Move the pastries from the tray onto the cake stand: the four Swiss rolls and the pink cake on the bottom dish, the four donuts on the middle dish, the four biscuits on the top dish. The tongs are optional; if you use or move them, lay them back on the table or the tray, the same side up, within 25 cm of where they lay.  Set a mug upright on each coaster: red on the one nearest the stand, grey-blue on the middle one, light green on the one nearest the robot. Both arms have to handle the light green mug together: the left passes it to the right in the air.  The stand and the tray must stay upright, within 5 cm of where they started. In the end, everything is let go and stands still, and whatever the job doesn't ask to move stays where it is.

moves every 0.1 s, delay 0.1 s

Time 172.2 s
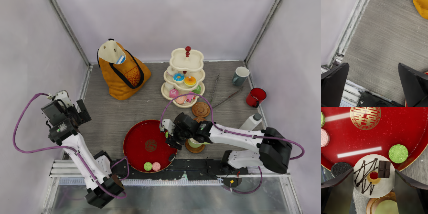C560 R506718333432572512521504598059 L393681344467565569591501542086

R526447559507491519500
R530451559509490519500
R532456557509490519500
R534460557508490518500
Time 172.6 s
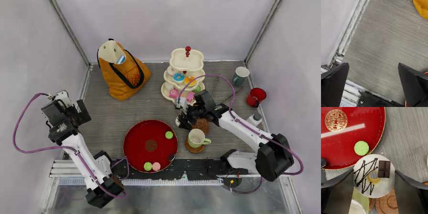C560 R520706356423562518525503597059 L393681344467565569591501542086

R535463557508491518500
R536463558508492518500
R537463557509493518500
R538463557508494518500
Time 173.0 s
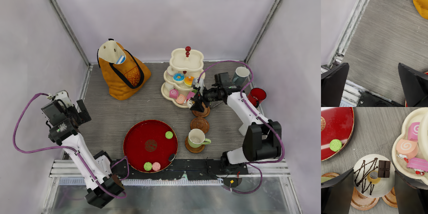C560 R536699377417551521528505596059 L393681344467565569591501542086

R539464556508495518500
R539465555507496518500
R538468554506497517500
R537470553506497517500
